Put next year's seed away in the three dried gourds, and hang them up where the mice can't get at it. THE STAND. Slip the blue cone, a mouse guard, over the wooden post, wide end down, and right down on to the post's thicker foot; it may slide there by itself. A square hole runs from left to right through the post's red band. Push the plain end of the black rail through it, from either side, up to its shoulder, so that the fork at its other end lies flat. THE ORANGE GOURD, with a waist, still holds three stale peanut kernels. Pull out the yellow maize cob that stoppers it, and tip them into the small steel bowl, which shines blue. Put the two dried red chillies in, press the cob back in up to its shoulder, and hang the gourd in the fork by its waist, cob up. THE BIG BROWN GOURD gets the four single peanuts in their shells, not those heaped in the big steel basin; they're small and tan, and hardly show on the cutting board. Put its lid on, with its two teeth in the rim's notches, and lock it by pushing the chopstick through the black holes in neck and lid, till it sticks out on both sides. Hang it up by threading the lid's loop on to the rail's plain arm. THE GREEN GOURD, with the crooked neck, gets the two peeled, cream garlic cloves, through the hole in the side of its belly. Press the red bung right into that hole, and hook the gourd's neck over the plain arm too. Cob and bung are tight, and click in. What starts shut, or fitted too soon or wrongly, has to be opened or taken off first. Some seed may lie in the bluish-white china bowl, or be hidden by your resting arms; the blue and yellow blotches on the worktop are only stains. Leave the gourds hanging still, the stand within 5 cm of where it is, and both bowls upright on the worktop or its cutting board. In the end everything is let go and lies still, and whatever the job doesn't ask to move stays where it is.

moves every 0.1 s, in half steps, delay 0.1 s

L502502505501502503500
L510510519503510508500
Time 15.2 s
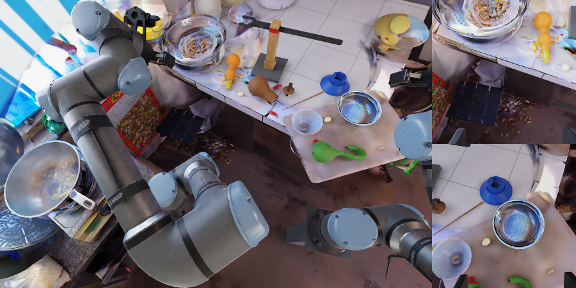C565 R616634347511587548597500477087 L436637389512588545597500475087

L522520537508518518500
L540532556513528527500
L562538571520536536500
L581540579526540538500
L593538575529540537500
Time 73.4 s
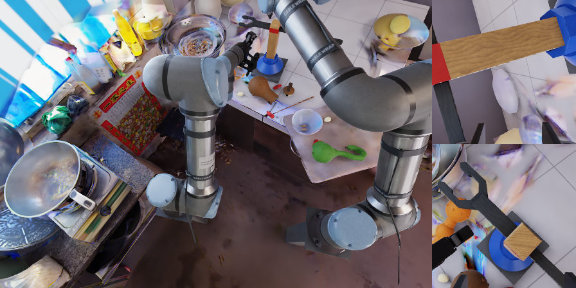C565 R544654460488594533594500535088 L521691467548539579457589482056

L469542492478528534500
L469542492478528534500
L469542492478528534500
L469542492481528533500
L469542492481528533500
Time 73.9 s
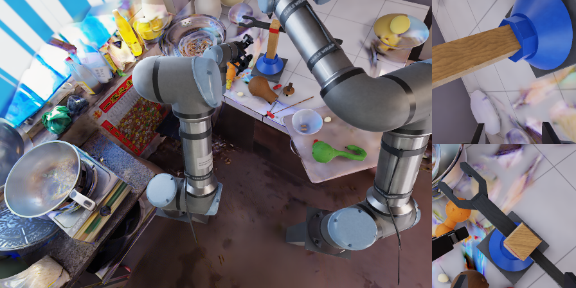C565 R544654460488594533594500535088 L517697466550554568441578480056

L468542494481528533500
L468540494481528533500
L468540494481528533500
L468540494479528533500
L468540494478528534500
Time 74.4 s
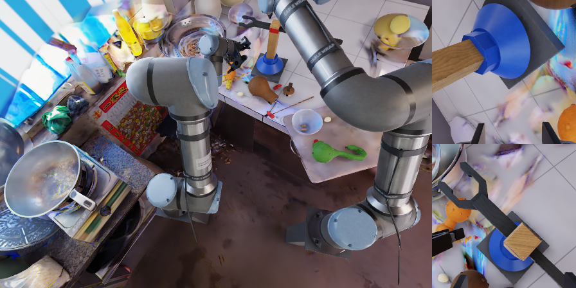C565 R544654460488594533594500535088 L512704465547571553424563483056

L468540494478526534500
L466540493480528535500
L466540493480528535500
L466540493481528533500
L466542493481528533500
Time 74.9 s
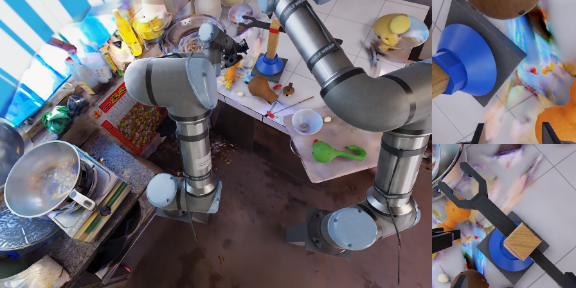C565 R544654460488594533594500535088 L507709464540583538412547489056

L467544491478528534500
L469544492478528534500
L469544492478526534500
L471542493480526531500
L477534493484522526500
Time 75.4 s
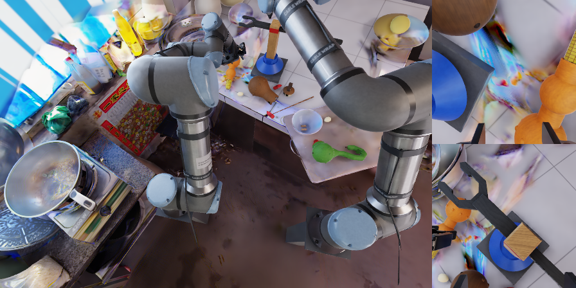C565 R544654460488594533594500535088 L502715463530592525405531496056

L479532494484520524500
L479530494487518523500
L480530496488518521500
L484524498489514517500
L484522496490514515500
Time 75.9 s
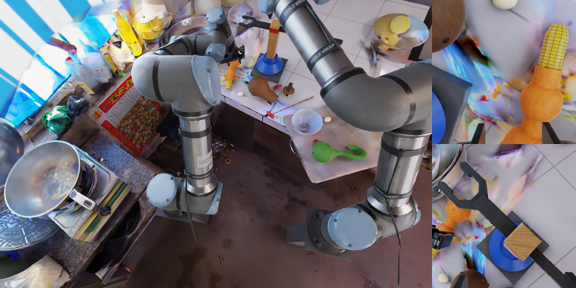C565 R544654460488594533594500535088 L499719462520597515402519504056

L486522497490512515500
L486522497490512513500
L486522497490512513500
L488520498493510512500
L490518498493510512500
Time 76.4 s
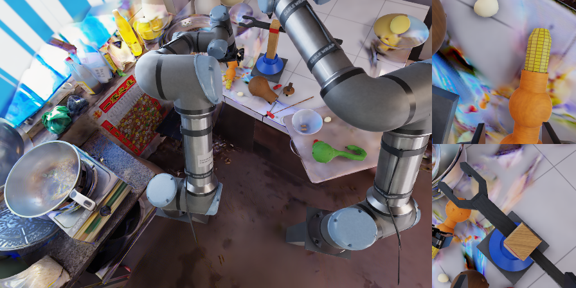C565 R544654460488594533594500535088 L497721461513599510401512510056

L490518498494508510500
L490516498494508510500
L492516499494508510500
L492514499495508509500
L494514500495506509500
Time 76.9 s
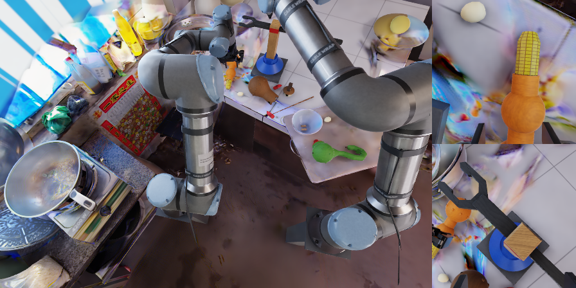C565 R544654460488594533594500535088 L495723461507600506401506514056

L494514500495506507500
L494514498495506507500
L494512498495506507500
L496512499496504505500
L496510499496504505500
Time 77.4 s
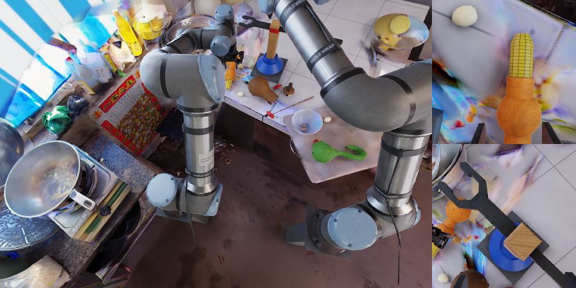C565 R544654460488594533594500535088 L494724461504600504401503517056

L496510500496504505500
L494512500496504505500
L494512500496506505500
L494512498496506505500
L494512498495506507500
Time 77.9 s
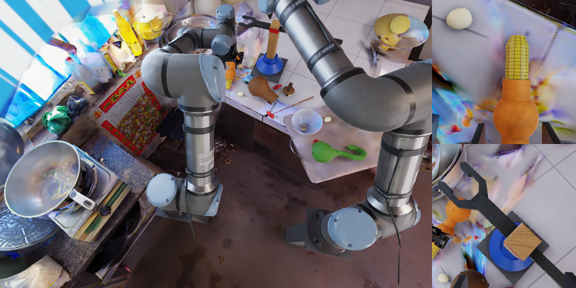C565 R544654460488594533594500535088 L493725461502600502402501519056

L496510499496504505500
L498510499
L498508499
L500508500
L500506500
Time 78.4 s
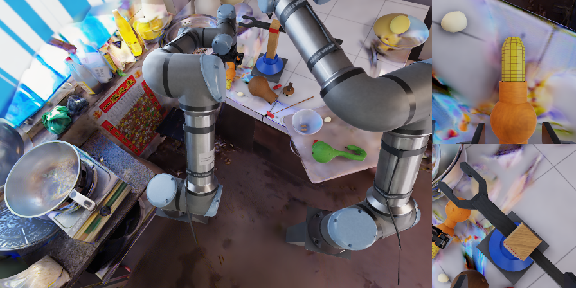C565 R544654460488594533594500535088 L493726461500600500402499520056

L500506500
hold
hold
hold
hold
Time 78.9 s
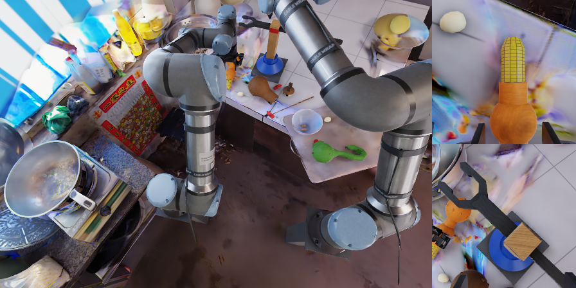C565 R544654460488594533594500535088 L493727461499600500402499521056

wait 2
L498508493
L497518486
L495526479
L492532476
L493532474
L491534473
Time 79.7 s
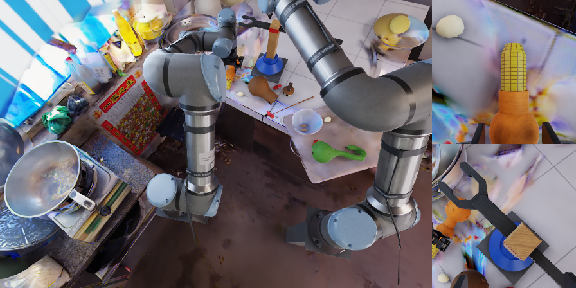C565 R544654460488594533594500535088 L492731458499600500402499521056

L492536471
L491534473
L493538478
L493540484
L495532492
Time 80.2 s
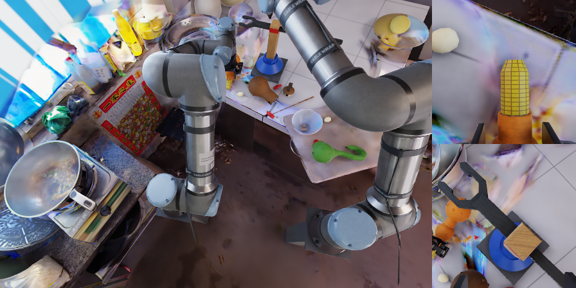C565 R544654460488594533594500535088 L491736454499600500402499521056

L496530494
L497526497
L498518499
L498512499
L498508499
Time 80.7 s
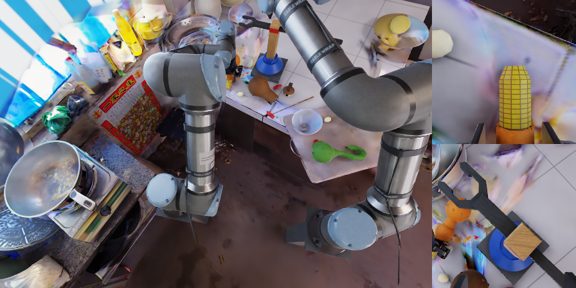C565 R544654460488594533594500535088 L491740454499600500402499521056

L498504499
L498502499500502500460
L498502499500502500460
L498502499500500500460
hold
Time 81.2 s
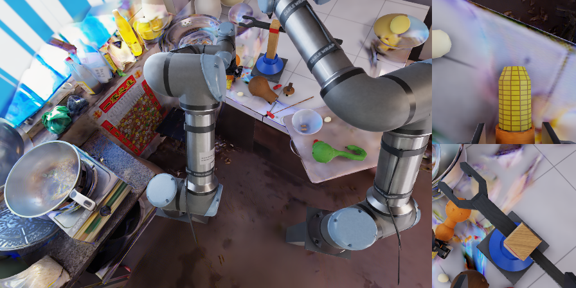C565 R544654460488594533594500535088 L491740454499600500402499521048

L500500500500500500461
L500500500500500500466
L502452494500498500466
L504406491500496500466
L513366466498488495490
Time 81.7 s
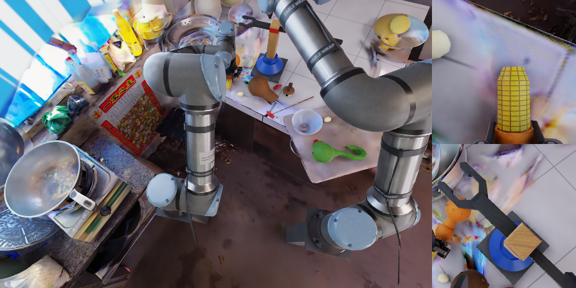C565 R544654460488594533594500535088 L491739453499600500402499521035

L525338447495480490490
L523370451497482490490
L530374439496476488490
L531378431495474485490
L526406444496478488490
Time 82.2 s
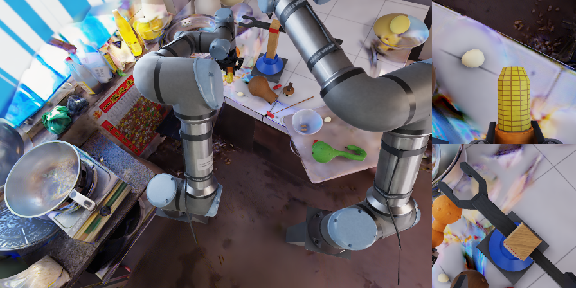C565 R544654460488594533594500535088 L493720447503600498401504513035

L520432459497484490490
L512458475498492495490
L507476488
L505486493
L503492497
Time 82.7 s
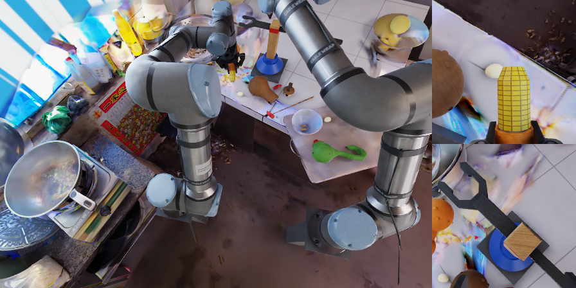C565 R544654460488594533594500535088 L496711441508600497400508505035

L503494499
L502496501
hold
hold
hold
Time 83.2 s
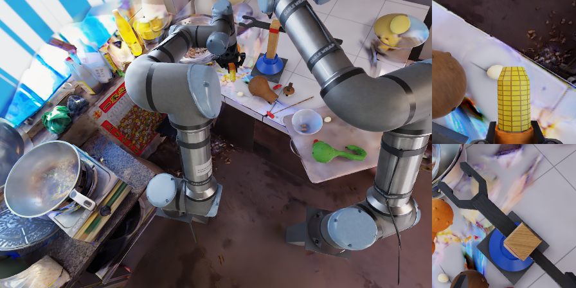C565 R544654460488594533594500535088 L496710441508600497400508505034

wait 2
L504502501500498500490
L517502500501492496490
L539502500502484494490
L563502499504476489490
L590504494504466484490
L613504490504458480490
L636502486501450475490
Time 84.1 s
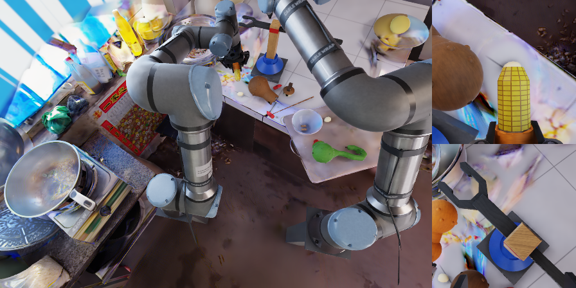C565 R544654460488594533594500535088 L503710441512599500401512496034

L653500482499444470490
L665496474496440466490
L674492467493438463490
L677490457489438461490
L678486449485440460490
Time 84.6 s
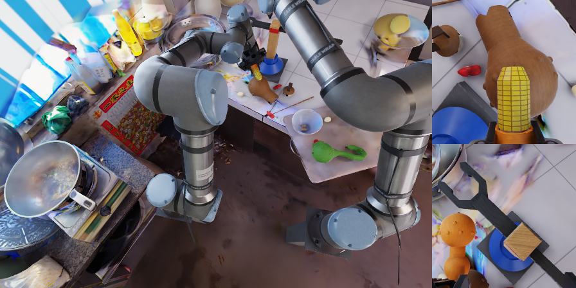C565 R544654460488594533594500535088 L529708438529596506411529465034

L674484443481442460490
L665482440478446462490
L651480436478452463490
L635480439476458467490
L615482442479464471490
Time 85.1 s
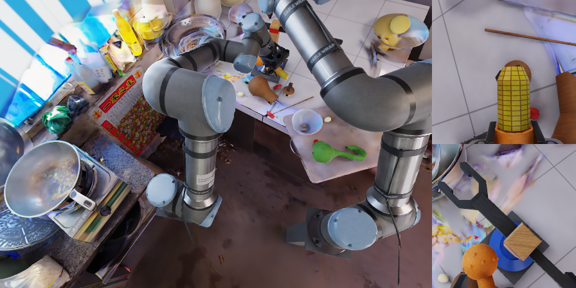C565 R544654460488594533594500535088 L554705430545589508432540439034

L592486450482472476490
L566490461485480483490
L542496474489486489490
L524500483494492493490
L513502490497496497490
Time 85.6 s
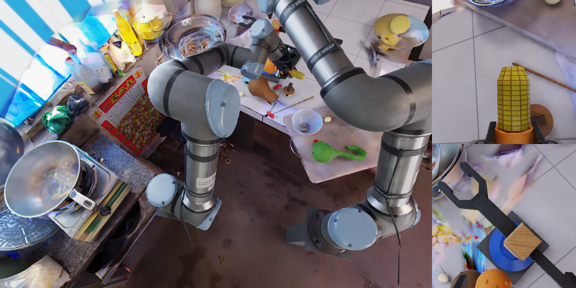C565 R544654460488594533594500535088 L565703424553585508444542429034

L507504494
L503504497
L501504498
L501504498
hold
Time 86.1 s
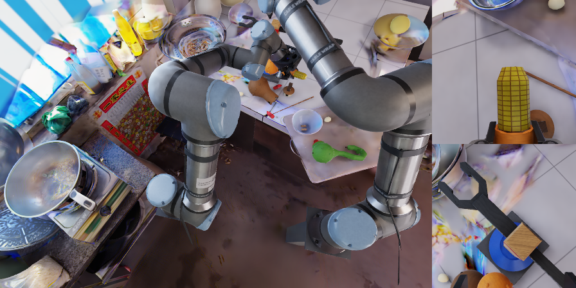C565 R544654460488594533594500535088 L566703423554584508445542428034

hold
hold
R513506494497498501500
R549522474492490503500
R597546443484480507500
R647566403475470514500
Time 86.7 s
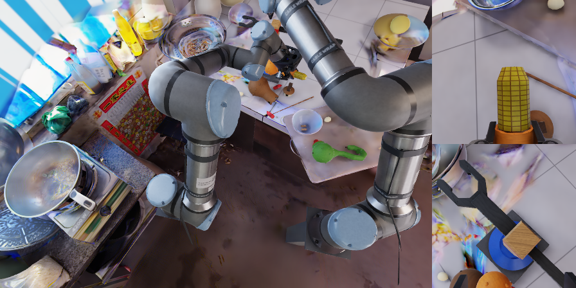C565 R547655458487594531593501537088 L566703423554584507445541427034

R684582363472462523500
R651566383477468521500
R658568359478466528500
R653564345481466533500
R651560331486466537500
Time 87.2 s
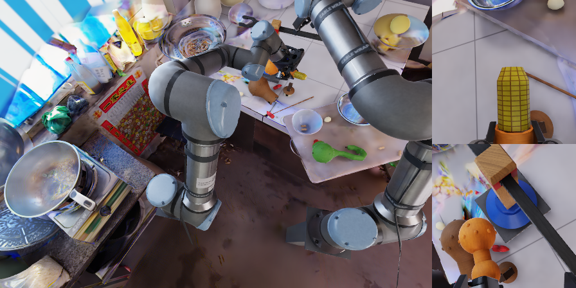C565 R569665442474595516585515551088 L566703423554584507445541427034

R634552337489470539500
R602538366493478534500
R566524408497486525500
R539512444499492514500
R520506471499496508500
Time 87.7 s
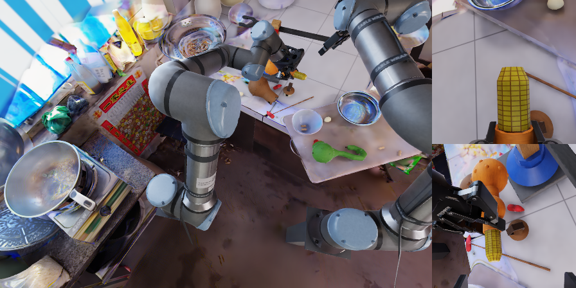C565 R588672420455589506572532561088 L566703423554584507445541427034

R510502485
R505500493
R501500496
hold
hold
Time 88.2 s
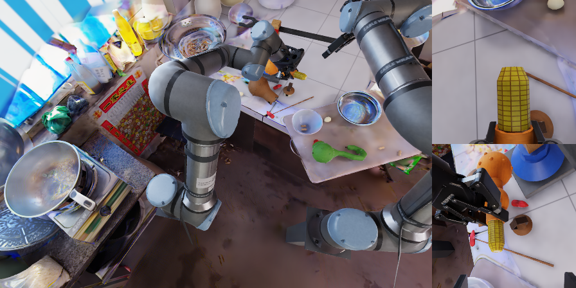C565 R589673418454588505571534562088 L566703423554584507445541427034

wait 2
R483524500
R445578494500498504500
R408628482501496509500
R398640475500494511500
R417612476501496509500
R444576483500496506500
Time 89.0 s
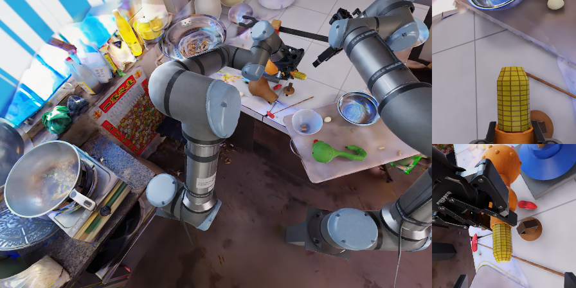C565 R579686416451587505569536563088 L566703423554584507445541427034

R468544488
R483522493
R492512499
R496508500
R497504501
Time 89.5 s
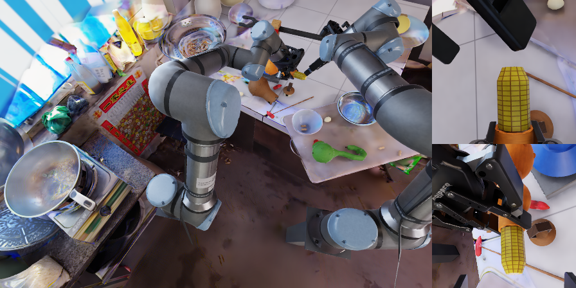C565 R576691415449586504568537563088 L566703423554584507445541427034

hold
hold
hold
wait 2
R492506505501500498460
R484512509501500496460
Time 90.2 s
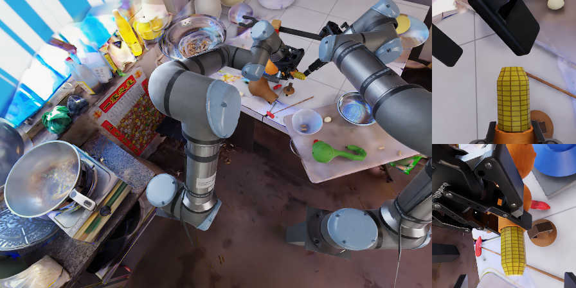C565 R575692415449586504568537563088 L566703423554584508445541427034

R475520514502500494460
R472524517503500493490
R472532513502500494473
R472536511501498496488
R478532507
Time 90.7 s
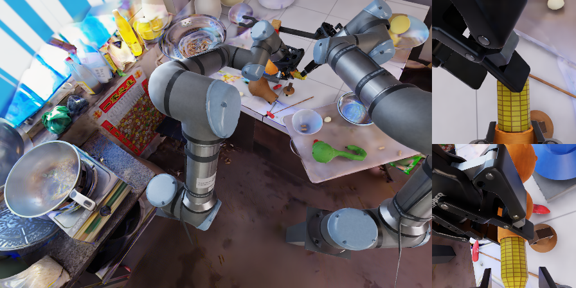C565 R572695417452587505569535564048 L566703423554584508445541427034

R481530504
R486526503
R491518501
R494512500
R498508499
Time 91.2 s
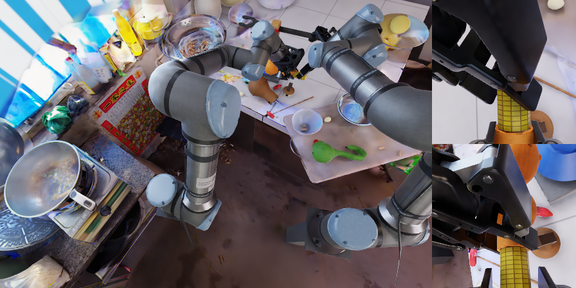C565 R569699418452587505568534564046 L566703423554584508445541427034

R498504499
R500504500500500500460
R500502500500500500460
R500500500500500500460
hold
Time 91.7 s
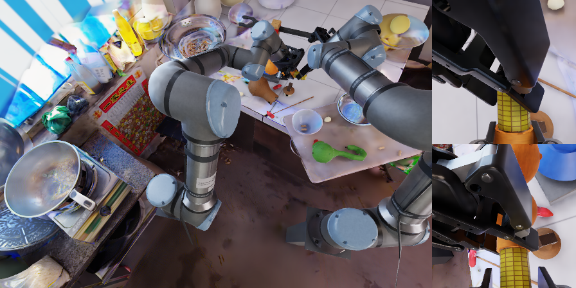C565 R569699418452587505568534565039 L566703423554584508445541427034

R510496491500500500469
R517494483500500500472
R526490476500500500472
R533488470500500500472
R536486469
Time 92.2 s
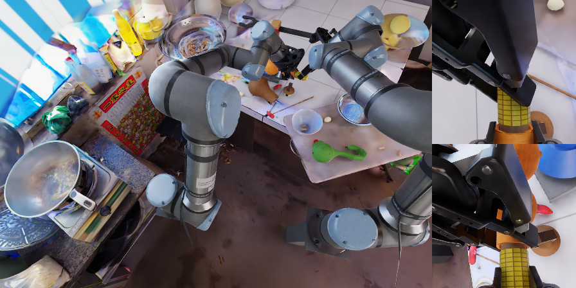C565 R571699416452588505568534565028 L566703423554584507445541428034

R538486468
R538486468
R538486470
R552458488511498498490
R567432509520496497490
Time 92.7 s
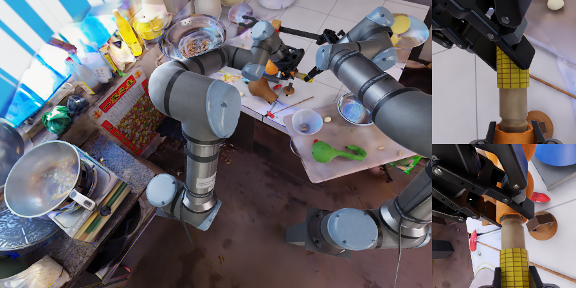C565 R576697412452588505568534565028 L566703423554584507445541427034

R576416525525494497490
R579408535527494496490
R561426530523494496490
R541448520516496498490
R525468512509498499490
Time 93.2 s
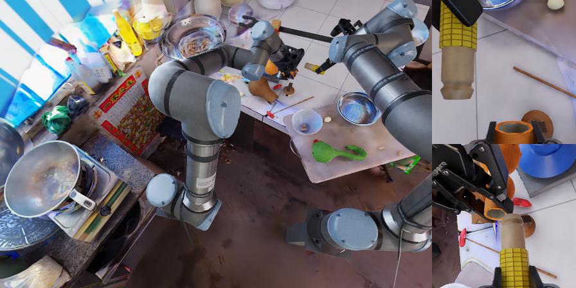C565 R586686415453587514567525570028 L566703423554584508445541427034

R513480505
R507486503
R504490501
R502492501
R502494501
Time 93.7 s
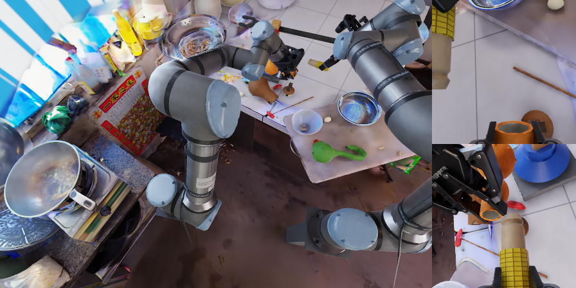C565 R588684415453587515567523571028 L566703423554584508445541427034

hold
hold
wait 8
R515522517504500500490
R559572559513496499490
R622646605524494499490
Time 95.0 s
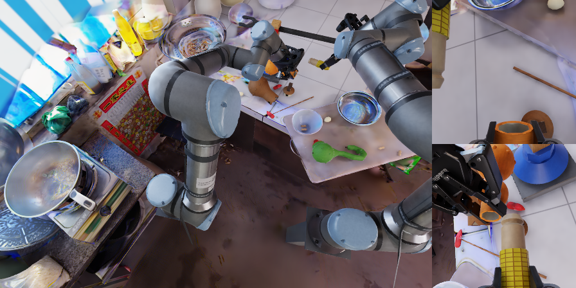C565 R589685417453587516567523571028 L566703423554584507445541427034

R614636598522494498490
R665692618531492497490
R630650585525492497490
R668694587532492495490
R631650561523494496490
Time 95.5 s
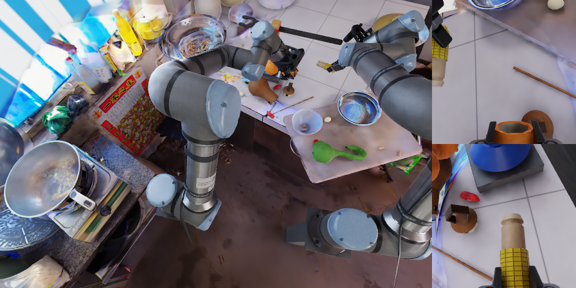C565 R609709432453585526564512576028 L566703423554584507445541427034

R649674553526492493490
R631654538524494494490
R599616526517496496490
R565576515511498498490
R536542507507498498490
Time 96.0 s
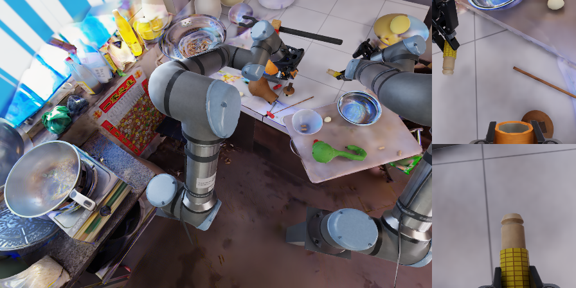C565 R628731439455582534562501579028 L566703423554584507445541427034

R518520503
R510510502
R506504502
hold
hold
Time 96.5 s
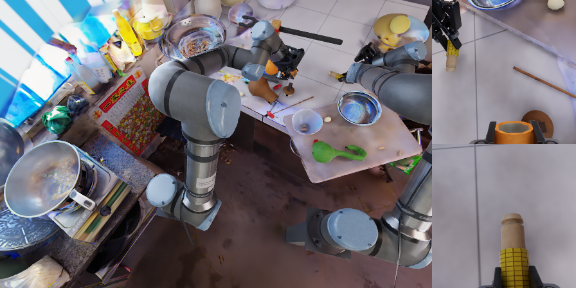C565 R630734439455582535561500579028 L566703423554584507445541427034

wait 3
R498512499
R498524499
R498536499
R499540497
R497532497
